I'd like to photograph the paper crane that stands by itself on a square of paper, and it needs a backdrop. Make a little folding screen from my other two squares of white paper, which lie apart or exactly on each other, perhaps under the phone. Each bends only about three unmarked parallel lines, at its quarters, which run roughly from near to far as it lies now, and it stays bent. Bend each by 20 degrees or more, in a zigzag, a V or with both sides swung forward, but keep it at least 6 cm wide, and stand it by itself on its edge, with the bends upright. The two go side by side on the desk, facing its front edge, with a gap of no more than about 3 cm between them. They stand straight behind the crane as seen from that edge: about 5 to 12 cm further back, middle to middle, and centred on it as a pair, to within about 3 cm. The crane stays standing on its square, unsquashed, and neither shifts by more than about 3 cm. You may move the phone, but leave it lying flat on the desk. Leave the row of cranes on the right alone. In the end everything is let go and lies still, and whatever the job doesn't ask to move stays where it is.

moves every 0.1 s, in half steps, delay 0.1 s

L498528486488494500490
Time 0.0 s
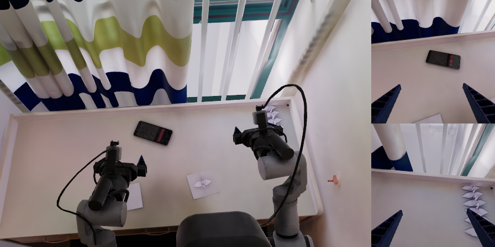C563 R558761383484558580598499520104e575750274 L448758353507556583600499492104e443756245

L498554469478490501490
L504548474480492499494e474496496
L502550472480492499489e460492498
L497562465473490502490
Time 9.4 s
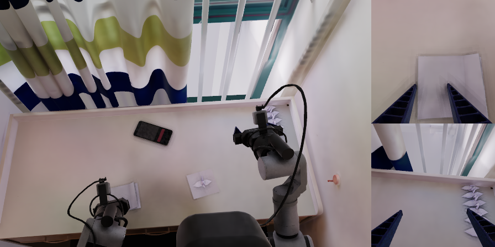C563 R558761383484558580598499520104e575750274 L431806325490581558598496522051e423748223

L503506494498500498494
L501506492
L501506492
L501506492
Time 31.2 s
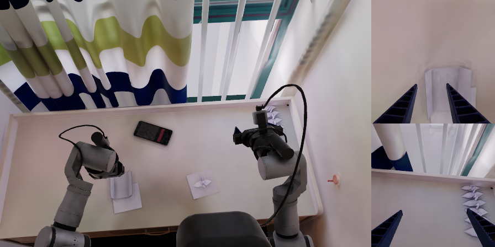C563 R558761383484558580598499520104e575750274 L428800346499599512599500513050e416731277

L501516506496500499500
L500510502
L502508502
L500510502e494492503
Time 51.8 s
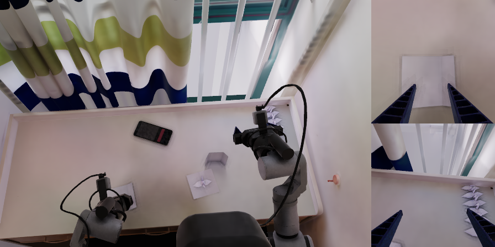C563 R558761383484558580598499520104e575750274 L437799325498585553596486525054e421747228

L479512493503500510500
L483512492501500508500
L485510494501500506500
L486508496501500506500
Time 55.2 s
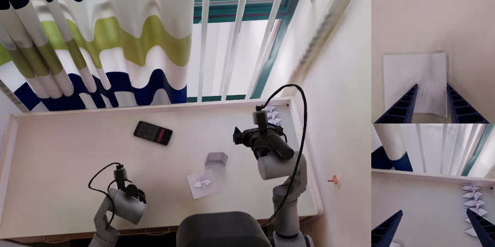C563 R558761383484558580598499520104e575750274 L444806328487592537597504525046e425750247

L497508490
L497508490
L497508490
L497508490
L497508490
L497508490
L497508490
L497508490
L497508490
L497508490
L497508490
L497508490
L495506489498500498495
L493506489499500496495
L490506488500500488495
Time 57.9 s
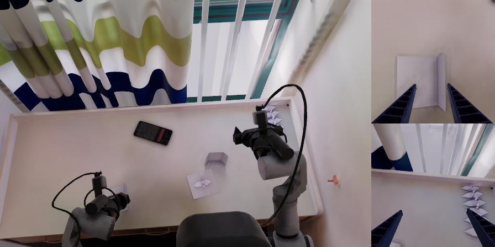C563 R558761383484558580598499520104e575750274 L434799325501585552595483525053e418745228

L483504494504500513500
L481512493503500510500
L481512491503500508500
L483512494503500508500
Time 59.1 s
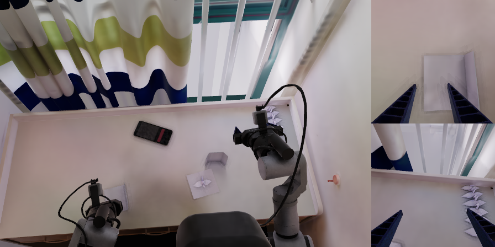C563 R558761383484558580598499520104e575750274 L426802322488582556597497525053e419745222

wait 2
L506508503
L507514505
L509516505
L507512505
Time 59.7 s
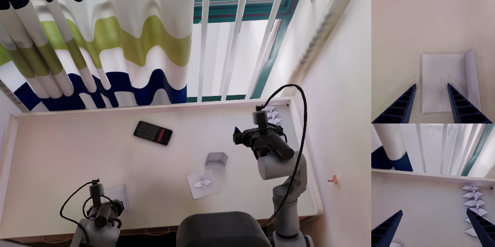C563 R558761383484558580598499520104e575750274 L426805323488582556597497525053e420745222

L507508505
L503506505
L501508504
L502508500
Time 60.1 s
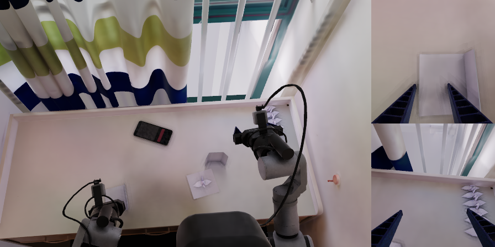C563 R558761383484558580598499520104e575750274 L427806323488582556597497525053e420746222

L504508499500500498495
L506508497501500496495
L507508495499500496492
L507508495496500497494
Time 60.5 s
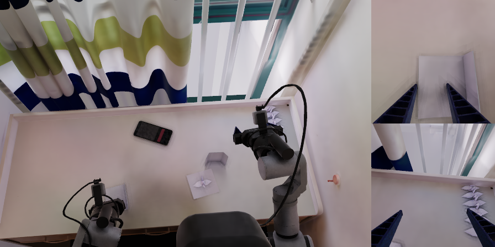C563 R558761383484558580598499520104e575750274 L427806324489581558597496524049e421746222

L507508493
L507508493
L507508493
L507508493
L507508493
L507508493
L507508493
L507508493
L507508493
L507508493
L507508493
L507508493
L507508493
L509506493498500500495
L511506493495500503495
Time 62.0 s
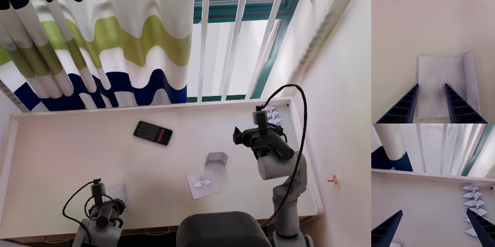C563 R558761383484558580598499520104e575750274 L427806324489581558597496524043e421746223

L513504496494500511495
L515504496494500515495
L519502497490500525495
L519502497487500533495
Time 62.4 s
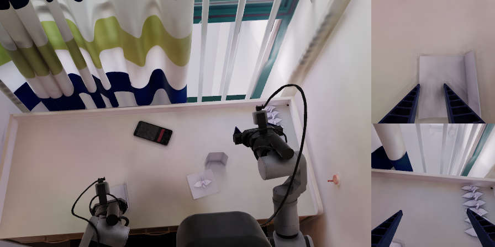C563 R558761383484558580598499520104e575750274 L427805324476580555596511525039e425749227

L523502497487502535495
L522502499487502535495
L522504499487502535495
L520504499489502535495
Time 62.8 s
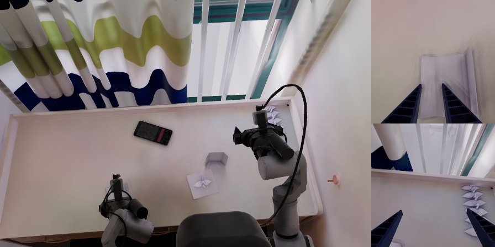C563 R558761383484558580598499520104e575750274 L429804325455575548589538524034e431753235

L512494498485498506521
L504484499481492477522
L491488505480488467509
L486492512482488467500
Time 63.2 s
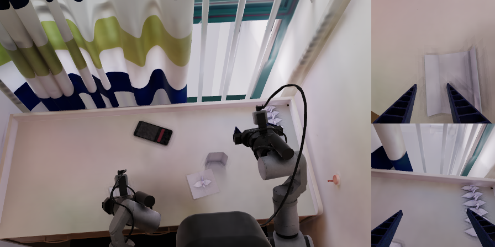C563 R558761383484558580598499520104e575750274 L430803324459584536591535521052e434754244

L483498522484490468500
L488504527484490468500
L490506527484492473500
L492504525487494478500
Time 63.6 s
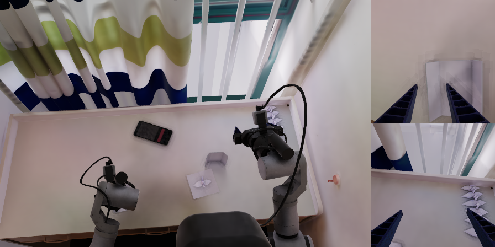C563 R558761383484558580598499520104e575750274 L428804328477595523596517524049e432752253

L493504519488496482500
L492502513491498489500e478482529
L494500511493498489500e474482525
L496500512493500489500
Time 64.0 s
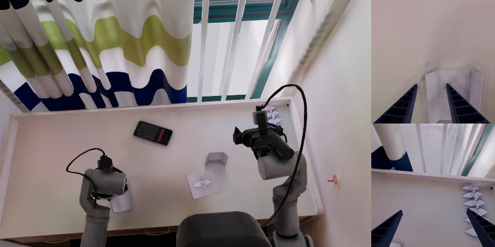C563 R558761383484558580598499520104e575750274 L428805331487598517597509524049e430749260

L496500514492498487500
L494500513492498487500
L494500511493498489500e474476525
L497498508497500494500e478482513
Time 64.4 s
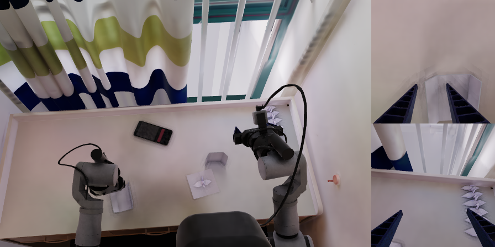C563 R558761383484558580598499520104e575750274 L428806333498599511597500525049e428746265

L494498503
hold
hold
L504498503500494500480
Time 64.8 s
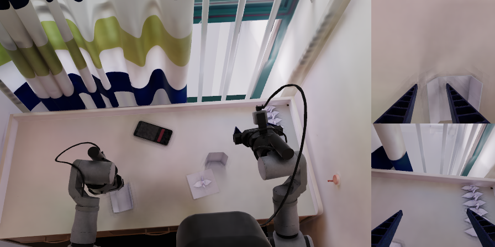C563 R558761383484558580598499520104e575750274 L427806333498599510597500524049e426745266

L508500503500490500480
L510498503500494500473
L506496503500500500483e483490504
L504492503500500500478e475486503
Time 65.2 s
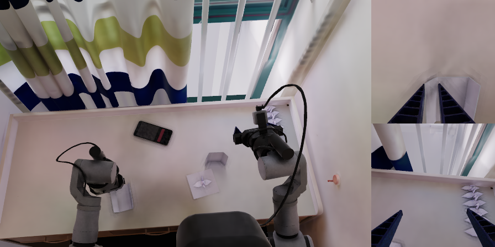C563 R558761383484558580598499520104e575750274 L429805334498599510596499528016e426745266

L500488502500500502485
L501470504511502506493
L501450510525502508500
L498450516531506508500e460496452
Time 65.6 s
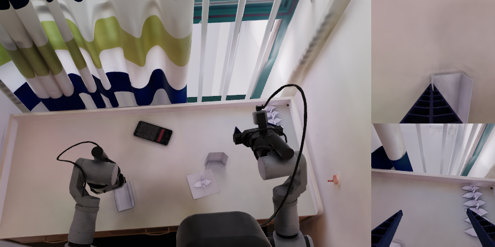C563 R558761383484558580598499520104e575750274 L429801335496599515596500528001e422744265

L495456522535512509500e456490453
L497460524535516511500
L501462524533514509500
L500464528533514509500
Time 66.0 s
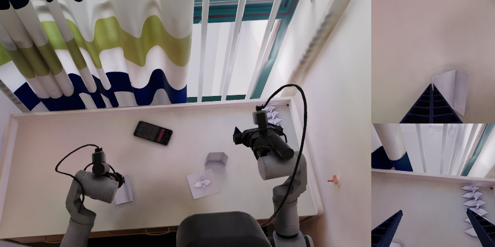C563 R558761383484558580598499520104e575750274 L429792340492592539598499520001e416743255

L498468526533514511500
L503470525530514514500
L507472523530514516500
L509472523530516516500
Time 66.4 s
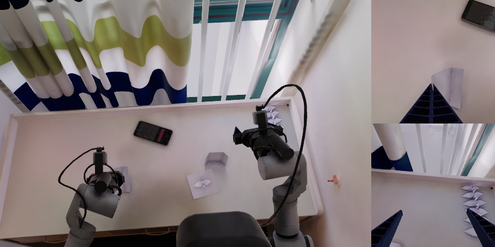C563 R558761383484558580598499520104e575750274 L429785347489577563599506510001e415744245

L507474521530516514500
L507478523530516514500
L507484521528516514500
L509486519529516512500
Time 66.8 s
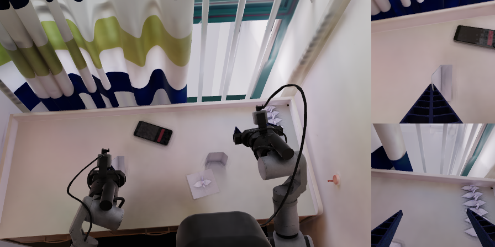C563 R558761383484558580598499520104e575750274 L430780351490562578599514502001e415745238

L508490517529518512500
L509494511529518510500
L507494507529518510500
L508494503529514510500
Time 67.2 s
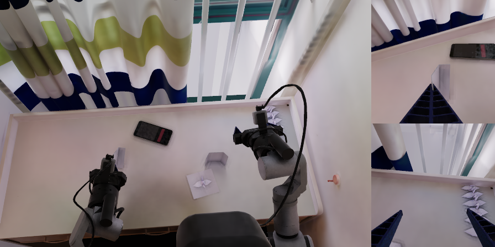C563 R558761383484558580598499520104e575750274 L432776356497542591597523493001e417745229

L505494505531510510500
L505496505533510509500
L503500505533510511500
L501502506531510510500
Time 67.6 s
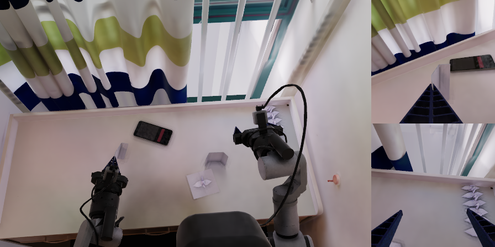C563 R558761383484558580598499520104e575750274 L434773357505515599594534490001e426749224

L501502508531510510500
L501500508531512510500
L503498508531512508500
L529504506516512498500
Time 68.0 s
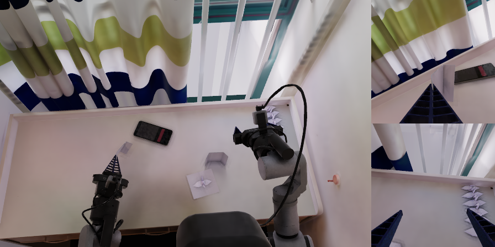C563 R558761383484558580598499520104e575750274 L436772359514492599590543491001e436753225

L558512504500512488500
L566506503498512488500
L566502503498510488500
L572502502496512485500
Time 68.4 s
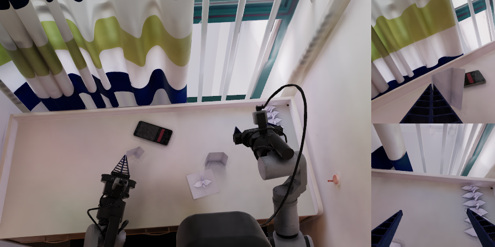C563 R558761383484558580598499520104e575750274 L445775359520492598592537485001e438754228

L570502502496512485500
L566502503498512488500
L570504502496512485500
L568504502496512485500
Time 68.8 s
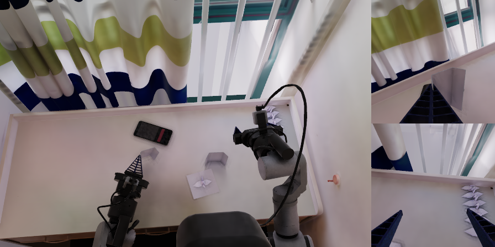C563 R558761383484558580598499520104e575750274 L459776359527492596593527476001e439755229

L568504502496512485500e498502516
L570506502496512485500
L566508501495512489500
L566506501496512487500
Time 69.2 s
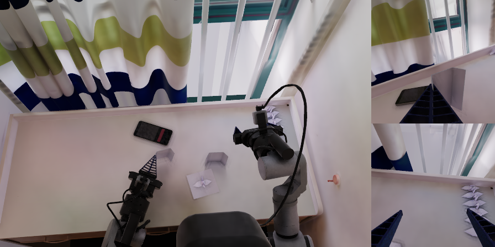C563 R558761383484558580598499520104e575750274 L473777359534492594593517468001e440755232

L568506502496512485500
L564504501498512486500
L538502501499506492500
L530502502499504494500
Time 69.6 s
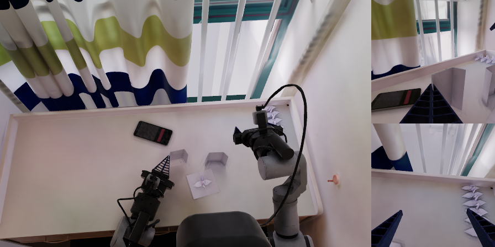C563 R558761383484558580598499520104e575750274 L485778359540491591591508460001e442756235

L534502501497506494500e498500514
L536500501497506494500e496500516
L528502500499506496500
L520502501
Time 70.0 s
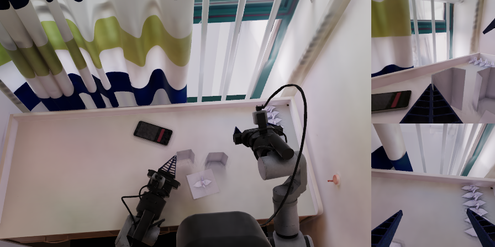C563 R558761383484558580598499520104e575750274 L491779359543490590590503457001e443756237

L516502500501504496500
L516500500
L516500500498502498500
L516498500498502498500
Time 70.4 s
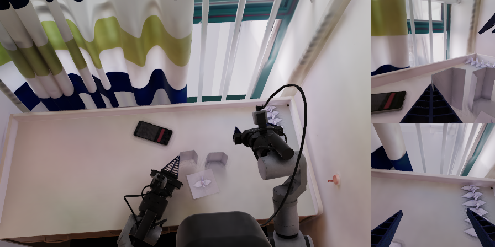C563 R558761383484558580598499520104e575750274 L494780359544490589590502456001e443757239

L516498502501504496500
L512498502
L506498501
L504498501
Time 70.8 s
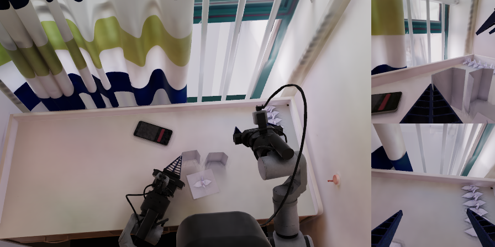C563 R558761383484558580598499520104e575750274 L495780359545489588589501454001e444757239

L504498501
L504496501
L504496501
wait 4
L500510498498504500500
L501516496498508500500
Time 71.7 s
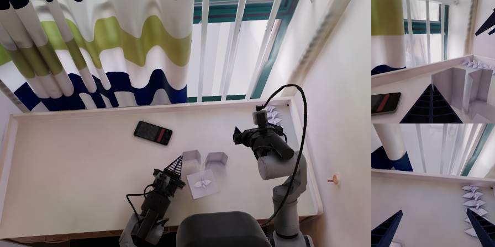C563 R558761383484558580598499520104e575750274 L496779359546489588589500454001e444757240

L497522495500508502500
L498518498500506502500
L498514498500506502500
L498512498
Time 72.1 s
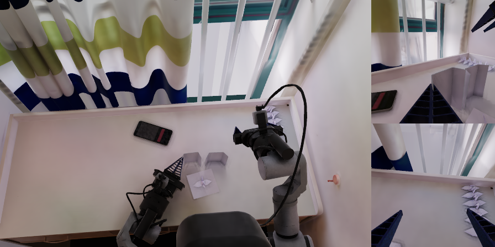C563 R558761383484558580598499520104e575750274 L497782359550490586586500449001e441756242

L496516499
L498516500
L498510500
L498504500
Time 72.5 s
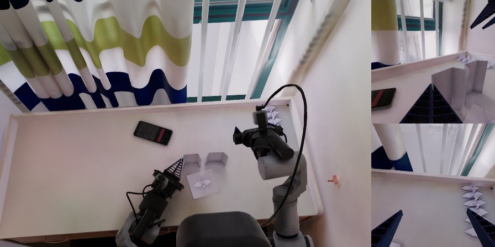C563 R558761383484558580598499520104e575750274 L496785359552490585585500448001e441756244

hold
hold
hold
L498502500500498500514
L498502500500498500509
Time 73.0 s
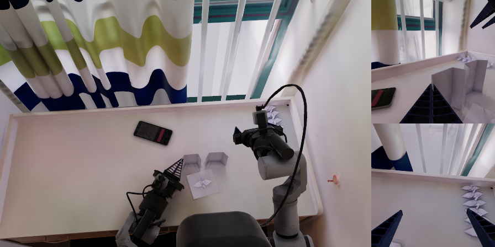C563 R558761383484558580598499520104e575750274 L497785359551490585586500448004e441756244

L498502500500500500505
hold
hold
hold
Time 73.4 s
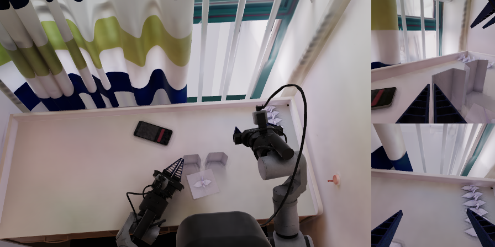C563 R558761383484558580598499520104e575750274 L496785359551490585586500449009e441756244

hold
L500500500500500500508
L500500500500500500508
L500500500500500500505
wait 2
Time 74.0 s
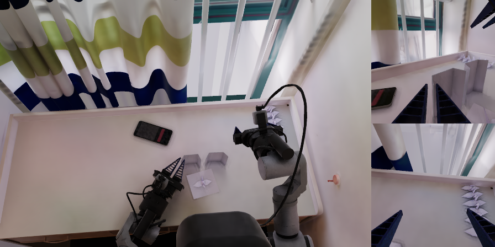C563 R558761383484558580598499520104e575750274 L496785359551490585586500449016e441756243

hold
L493500489
L485498478
L482498469
L484494469
L474474472
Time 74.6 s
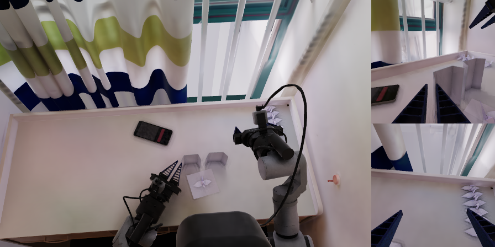C563 R558761383484558580598499520104e575750274 L493784354551490585586500449016e437755239

L463454475
L461442476
L461440478
L476462486
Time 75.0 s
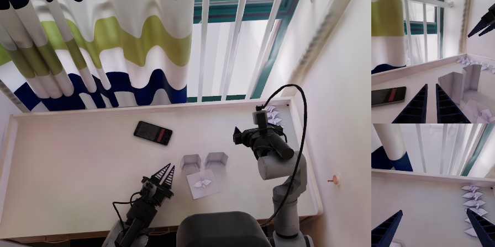C563 R558761383484558580598499520104e575750274 L485774349551490585586500448016e430753232

L493486495
hold
hold
hold
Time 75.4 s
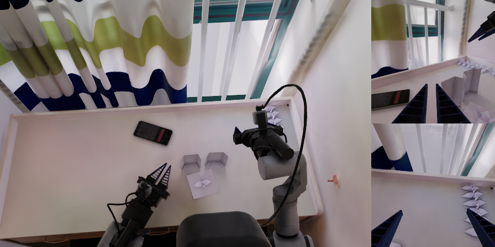C563 R558761383484558580598499520104e575750274 L484772349551489585586500448016e428751230

hold
hold
hold
hold
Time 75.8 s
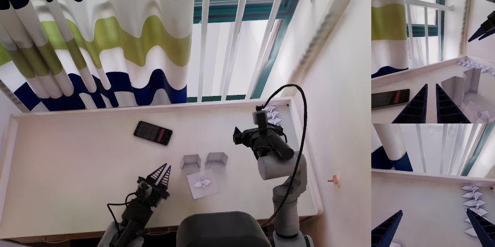C563 R558761383484558580598499520104e575750274 L484772349551490585586500449016e428751230

hold
hold
hold
hold
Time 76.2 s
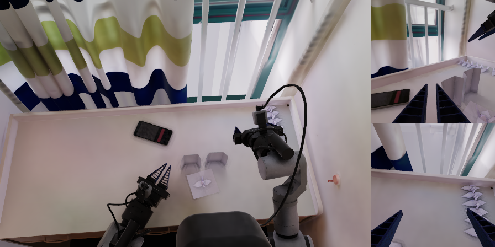C563 R558761383484558580598499520104e575750274 L484772349551490585586500449016e428751230

hold
hold
hold
hold
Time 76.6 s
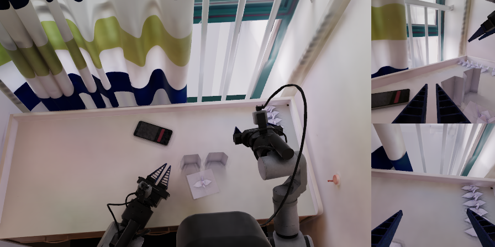C563 R558761383484558580598499520104e575750274 L484772349551490585586500449016e428751230

done
